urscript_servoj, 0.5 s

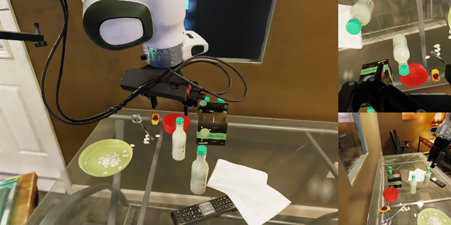R joints 6 -4 -2 -134 20 140 -56, 539 80 252, 18 24 -96, -73 68 3, 88. Camera 342 -384 546, 33 79 -51, 92 -38 0
servoj([0.1092, -0.0758, -0.0301, -2.3448, 0.3512, 2.4515, -0.9810])
rq_move(0)

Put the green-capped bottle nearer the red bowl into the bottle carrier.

servoj([0.1814, 0.1002, -0.0304, -2.1937, 0.4593, 2.4772, -1.2125])
